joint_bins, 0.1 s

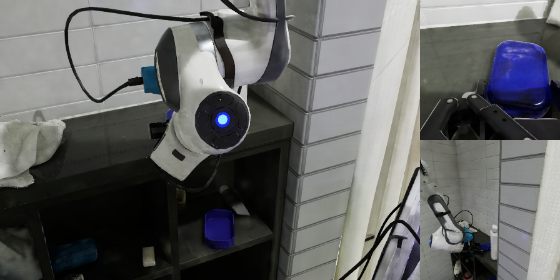R joints 10 34 -23 -137 -144 138 5, 507 -235 306, 60 -63 -50, -72 -69 0, 75. Camera 73 412 738, 43 -75 -51, -87 -50 0

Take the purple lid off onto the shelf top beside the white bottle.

127 128 129 128 128 128 128 102
